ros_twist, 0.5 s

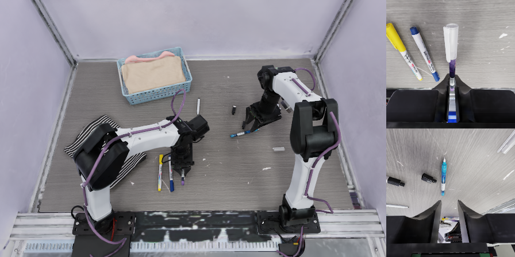R 343 -215 75, -9 7 -99, -92 -39 5, 34. L 176 44 40, 0 0 -100, 0 -100 0, 8. Camera -159 -9 949, 49 1 -87, 0 -100 -2

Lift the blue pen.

right_twist: {linear: {x: 0.001, y: -0.015, z: -0.029}, angular: {x: -0.04, y: -0.01, z: -0.10}}
right_gripper: {position: 0.035}
left_twist: {linear: {x: 0.001, y: 0.001, z: 0.000}, angular: {x: 0.00, y: 0.00, z: 0.00}}
left_gripper: {position: 0.000}
